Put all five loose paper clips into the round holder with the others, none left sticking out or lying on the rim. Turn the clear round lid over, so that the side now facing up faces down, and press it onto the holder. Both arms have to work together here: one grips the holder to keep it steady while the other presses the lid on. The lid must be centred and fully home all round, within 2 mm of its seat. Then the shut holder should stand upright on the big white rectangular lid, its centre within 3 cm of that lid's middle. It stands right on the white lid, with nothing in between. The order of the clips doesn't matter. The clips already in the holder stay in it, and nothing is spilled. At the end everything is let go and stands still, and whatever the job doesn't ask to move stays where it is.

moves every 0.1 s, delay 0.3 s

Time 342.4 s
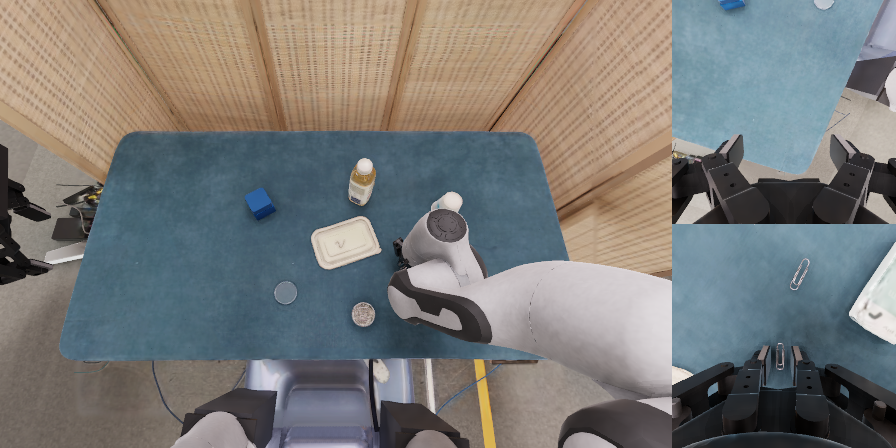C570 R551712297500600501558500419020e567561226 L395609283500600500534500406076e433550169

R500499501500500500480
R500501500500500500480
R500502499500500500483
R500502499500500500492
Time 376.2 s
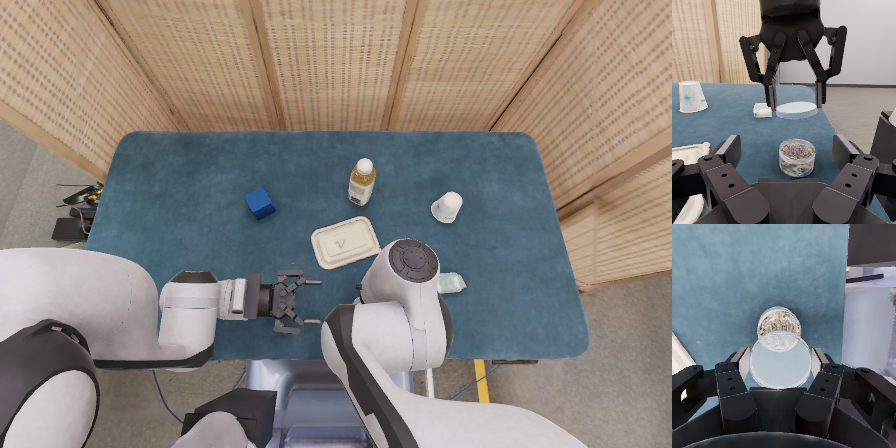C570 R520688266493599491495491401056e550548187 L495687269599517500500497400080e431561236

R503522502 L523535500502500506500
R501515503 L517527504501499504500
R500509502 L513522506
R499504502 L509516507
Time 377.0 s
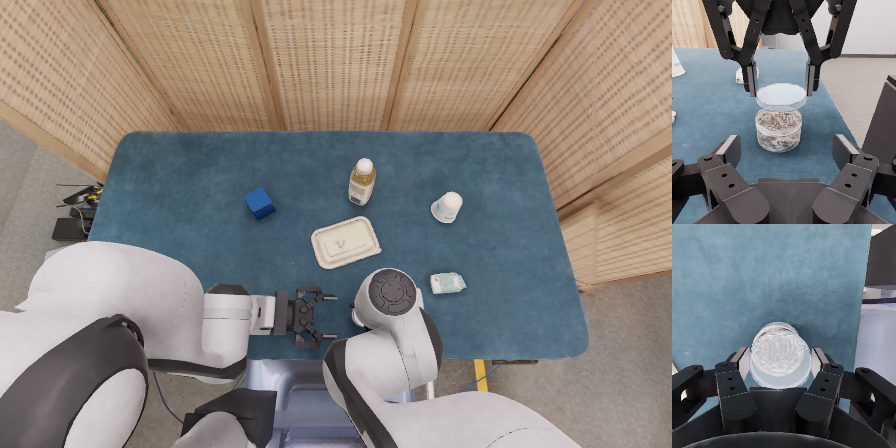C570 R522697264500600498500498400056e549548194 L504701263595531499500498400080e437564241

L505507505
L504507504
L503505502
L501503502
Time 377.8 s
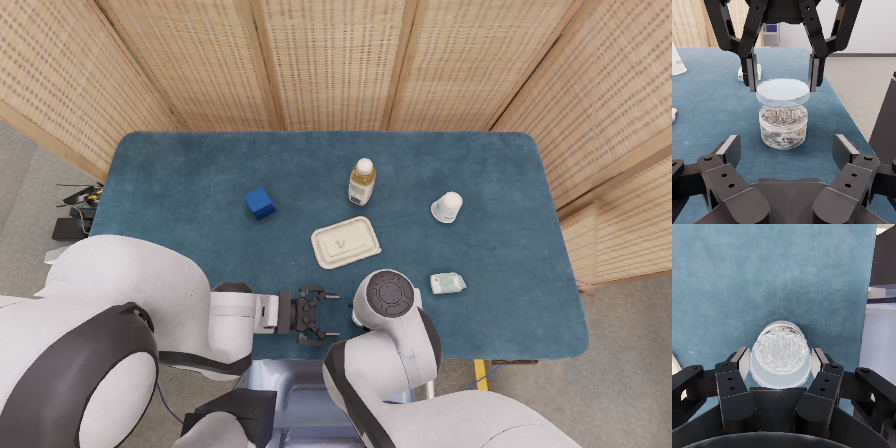C570 R521697265500600500500500400056e549549194 L505703264595530500501499400080e438567244

L499498500
L499498500
L499498500
L499498500
L499498500
L499498499
L500498499
L500498499
L500498499
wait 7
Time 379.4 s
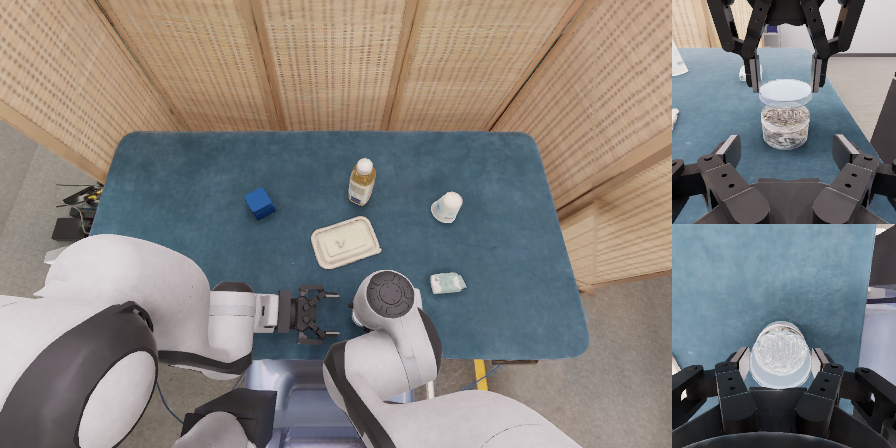C570 R521697264500600500500500400056e549549194 L505703265595530501501500400080e438567244

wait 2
R500501500 L504504500
R501503500 L508507500
R501505500 L515512501
R501507500 L522518501
R500508500 L527522501
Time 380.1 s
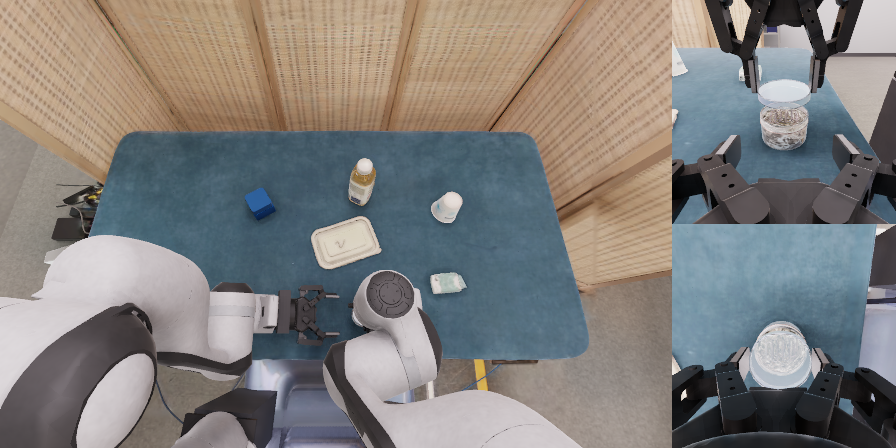C570 R521697264500600500500500400056e549549194 L505703264595531501501500400080e438566244

R500508500 L530525501
R500508501 L529524502
R500507501 L527522503
R501506502 L523519503
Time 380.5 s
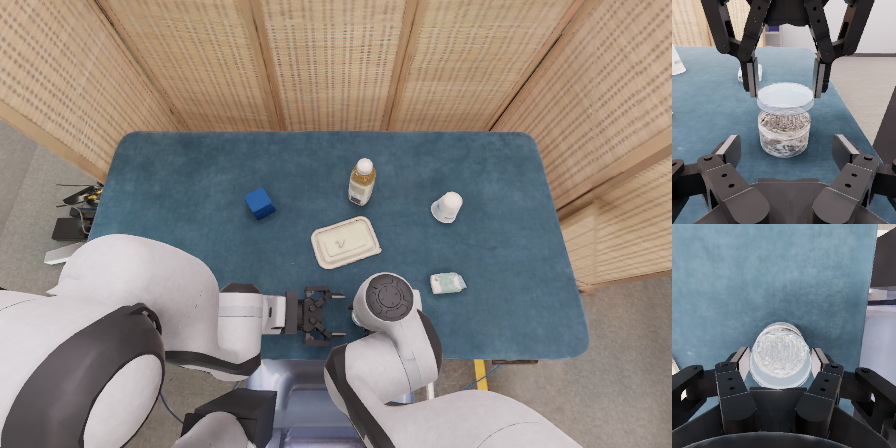C570 R521698264501600501501501400056e549549195 L510704264595531501502499400080e439568245

R501505502 L519517503
R500505502 L515515503
R500504502 L512513503
R500504502 L509512502
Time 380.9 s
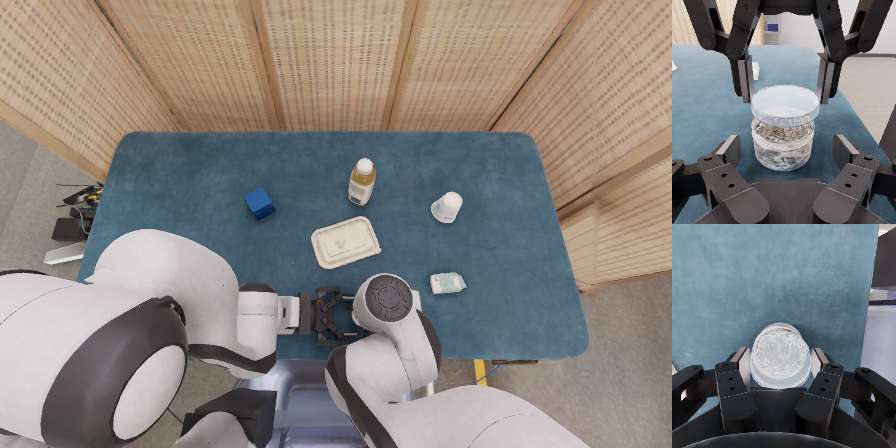C570 R521699264501600501501501400056e549549196 L517707264595531501501499400080e442571248

R500504502 L507511502
R499503502 L505511502
R499501502 L505511502
R498500502 L505511502
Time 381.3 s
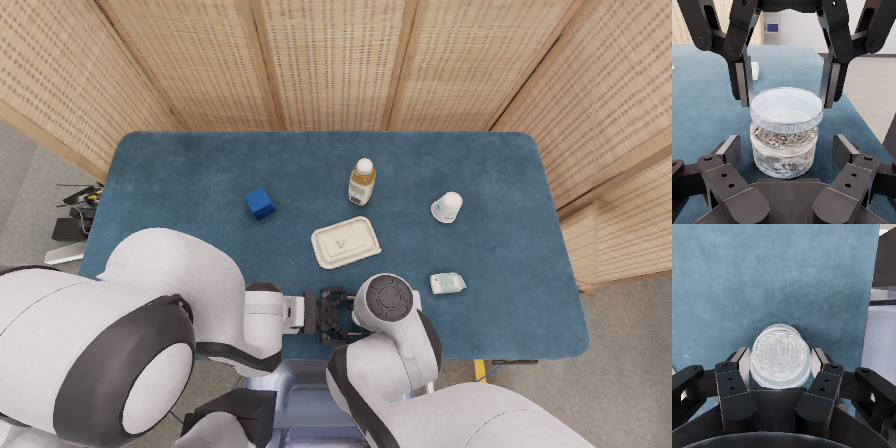C570 R522700264500600500500500400056e549549197 L519708264595530501501499400080e444572249

R499499502 L505510501
L503508501
L501504501
L499501501
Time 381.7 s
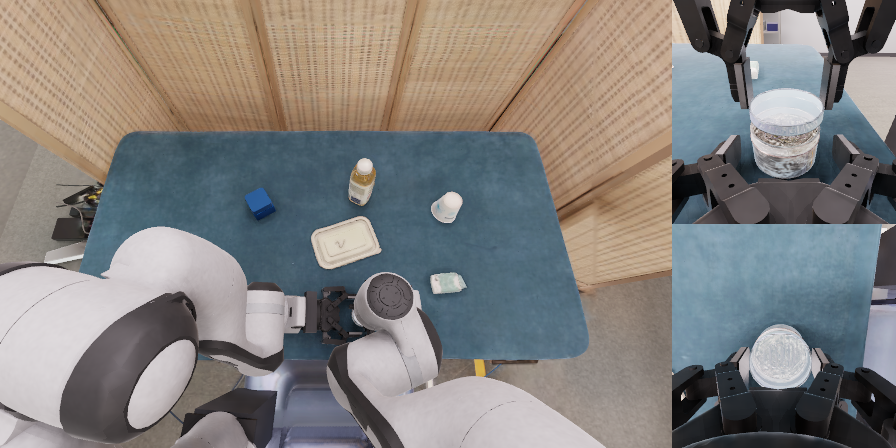C570 R522701264500600500500500400056e549549198 L520709264595531501501499400080e444573250

L498500501
L498500501
L498500501
L498500501500500501460
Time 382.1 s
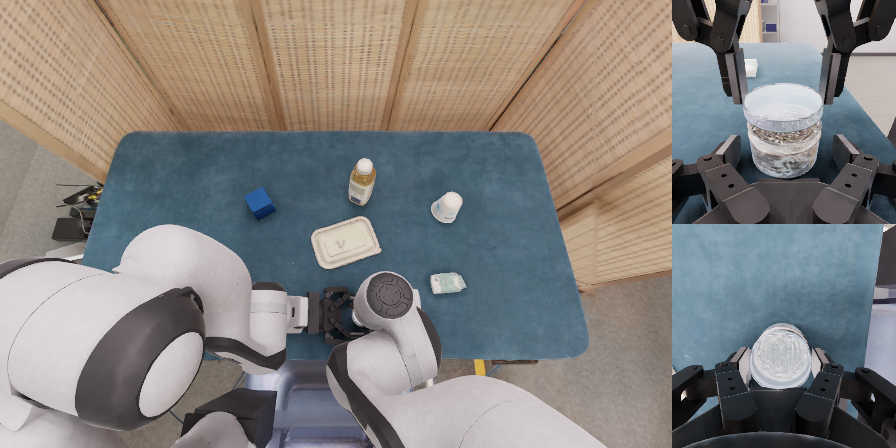C570 R521700265500600500500500400056e549549198 L521711264595530500501500400080e445575251

L498500501500500501460
L498500501500500501460
L497500500500500501460
L496500500500500502460
L496500499500500502460
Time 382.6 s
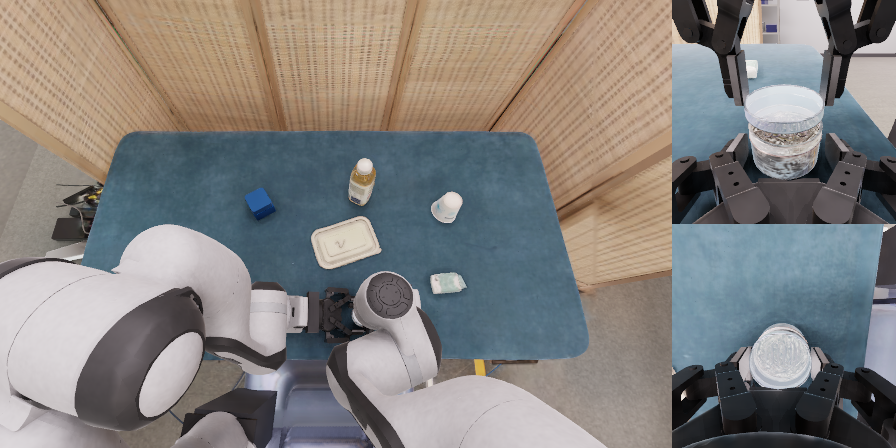C570 R521700265500600500500500400056e549549198 L521711265595530501501500400064e445575251

L496500499500500502460
L496500499500500502460
L496500499
L496500499
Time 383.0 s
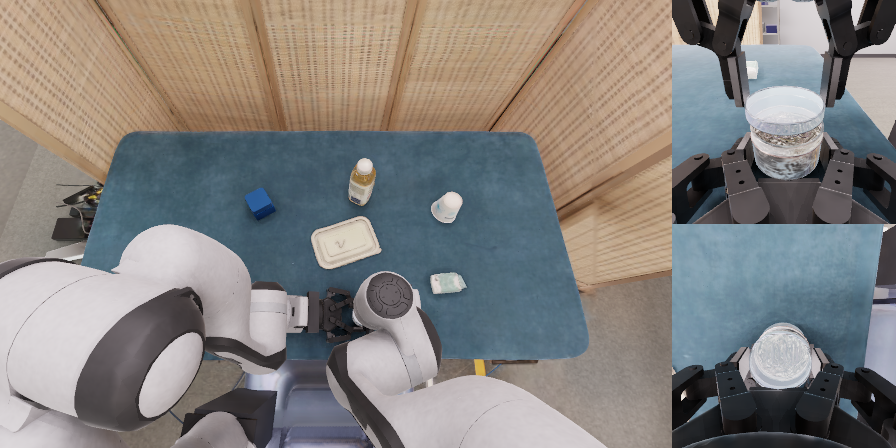C570 R521700265500600500500500400056e549549198 L521710265596530501501500400055e445575251

L496500499
L496500499
L496500499
L496500499
L496500499
L496500499
L496500499
L496500499
L496500499
L496500499
R500504500 L496500499
R500508500 L496500499
R500510500 L496500499
R500511500 L496500499
R498511500 L496500499
R497510501 L496500499
R496510503 L496500499
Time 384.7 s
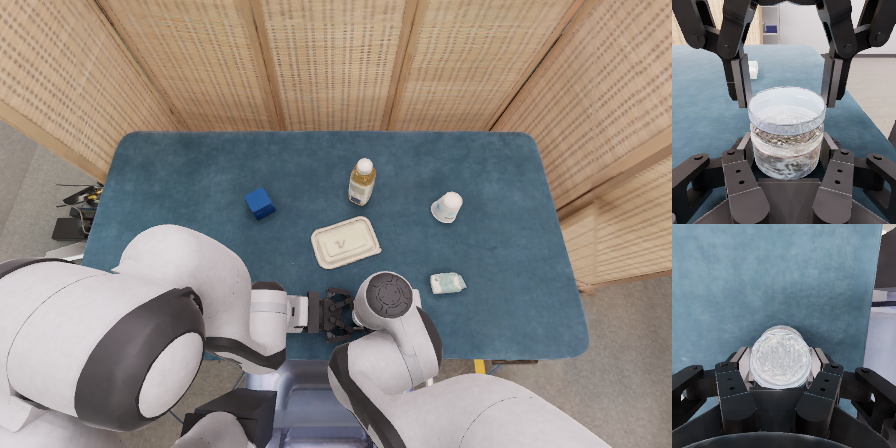C570 R522701264501600499501499400056e549549199 L521710265596530501501500400055e445575251

R496510502 L496500499
R496511502 L496500499
R497512501 L496500499
R497512501 L496500499
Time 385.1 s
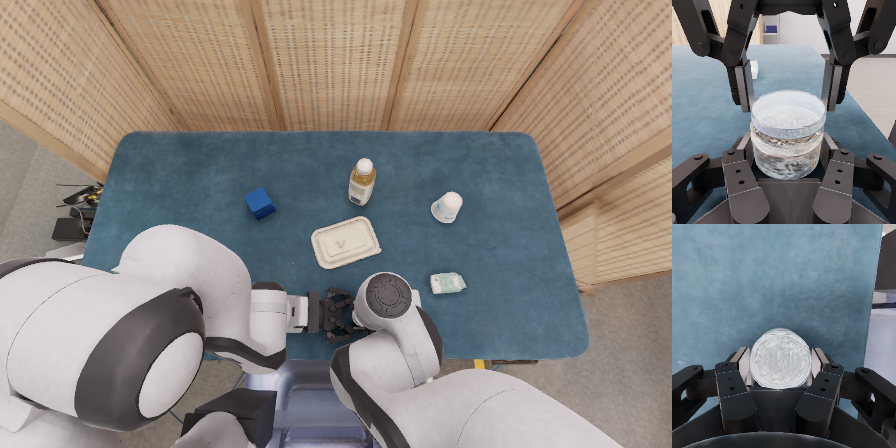C570 R523702264501600499501499400056e550550200 L521710265596530501501500400055e445575251

R498512501 L496500499
R499511501 L496500499
R499511501 L496500499
R500510501 L496500499
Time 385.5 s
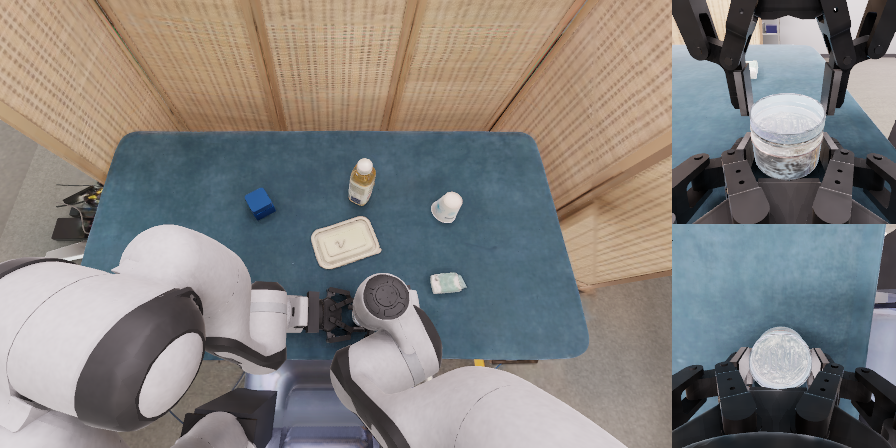C570 R522703264502600500501500400056e550550201 L521710265596530501501500400055e445575251

R500509501 L496500499
R500507500 L496500499
R500505501 L496500499
R500503501 L495500499
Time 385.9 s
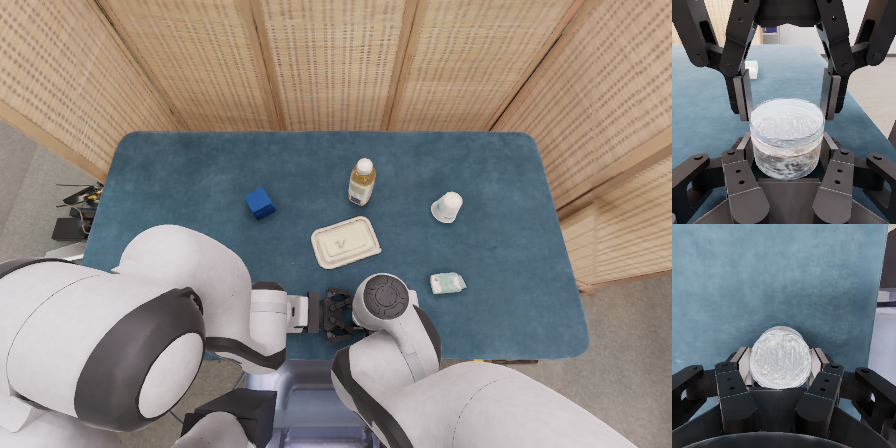C570 R522704264501600500501500400056e550550203 L521710265595530500501500400055e445575251

R500502501 L495500499
R500501500500500501518 L495500499
R500499500500500501518 L495500499
R500499500500500501518 L495500499
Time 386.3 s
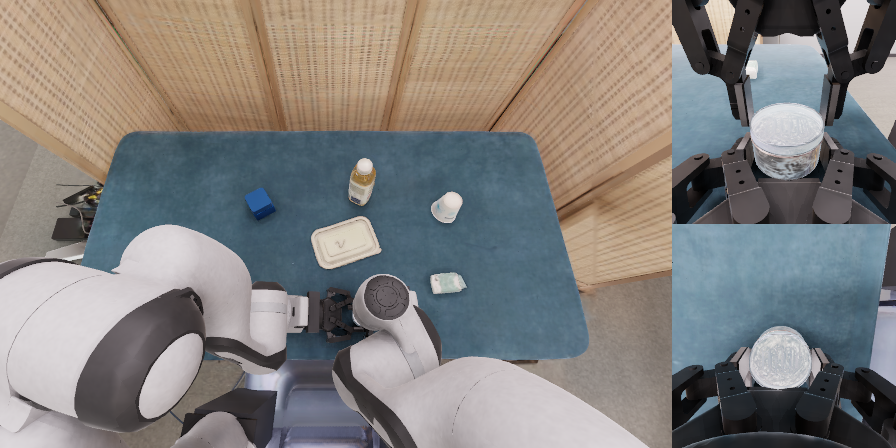C570 R522705264501600500501500400056e550551204 L521710265595530500501500400055e445575251

R500499500500500501512 L495500499
R498489500 L495500499
R497479500 L496500499
R502455499 L496500499
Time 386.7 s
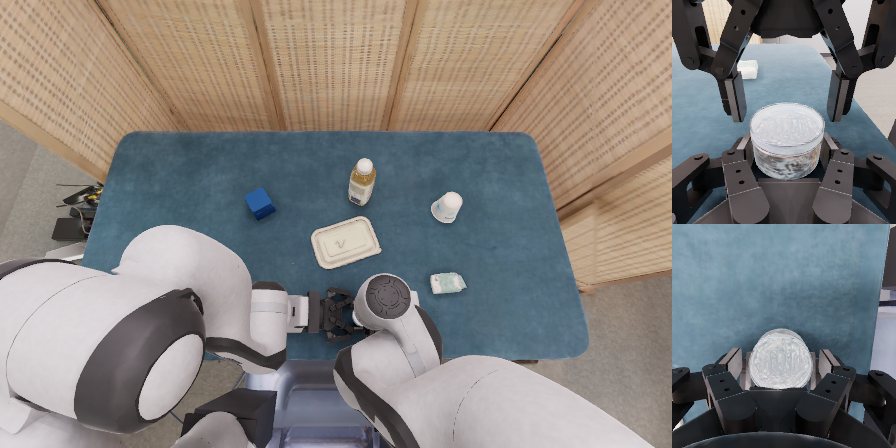C570 R522705264501600499500499400072e550551204 L521710265595530500500500400055e445574251

R507433498 L496500499
R519417498502497499500 L496500499
R528410497503497499500 L496500499
R533420494503497500500 L494492499
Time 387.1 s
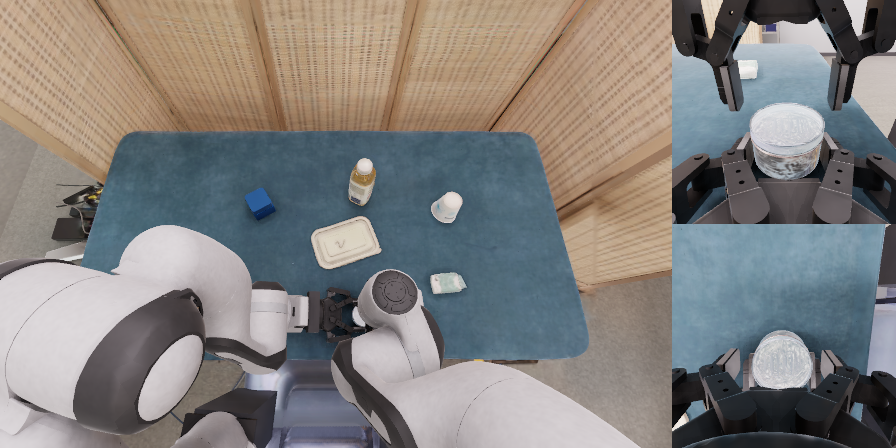C570 R524702265499600498498498400074e550550199 L521710265595530500500500400055e445574251

R533433492503497501500 L493484500
R523453490502497501500 L488467512500494501490
R515469489501497501500 L486451524499489500490
R506483489500497501500 L485450544499483498490
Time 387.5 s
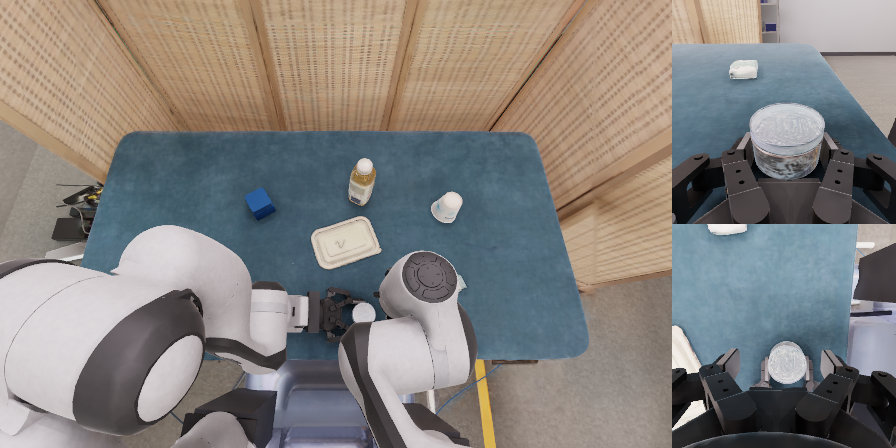C570 R534680267501600499498499400074e550548175 L521710265595531500500500400055e445573250

R500490490500497501500 L484456559500479498490
R497494491500497501500 L485468568500476497490
R496495492500497501500 L487479572499475497490
R496494493500497501500 L489487572499476496490
